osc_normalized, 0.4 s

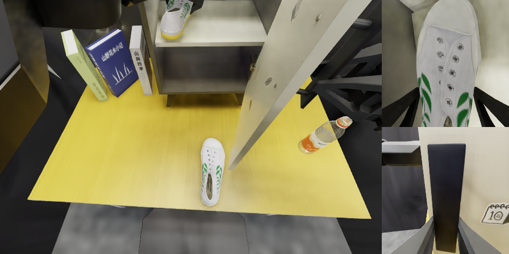R 382 -147 493, 17 98 0, 98 -17 0, 28. L 810 55 382, 38 26 -89, -9 -94 -32, 73. Base. Camera 217 25 651, 50 -1 -87, 0 -100 1

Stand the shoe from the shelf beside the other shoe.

[0.000, 0.000, 0.000, 0.000, 0.000, 0.000, 1.00, -0.394, 0.014, 0.082, 0.014, -0.042, -0.150, 0.35, 0.000, 0.000, 0.000]
